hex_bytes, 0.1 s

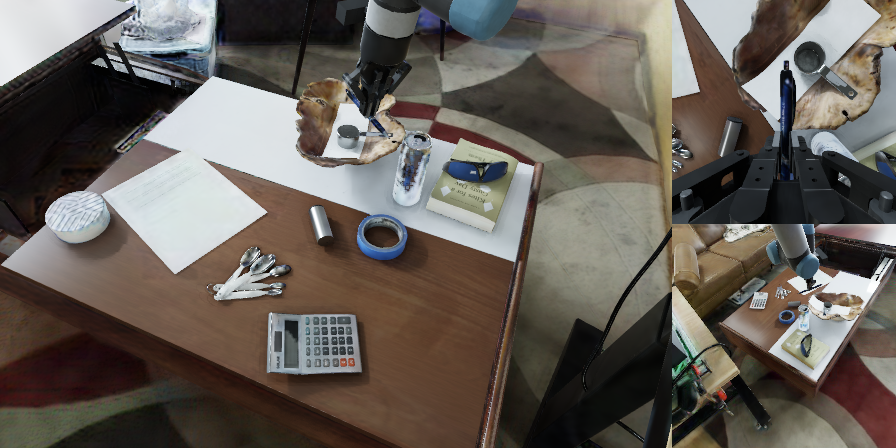R 73 472 675, -11 99 8, 85 5 53, 7. Camera 691, 2 76 65, 100 -3 0

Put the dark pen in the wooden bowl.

92E7F48C382182D94BFF6
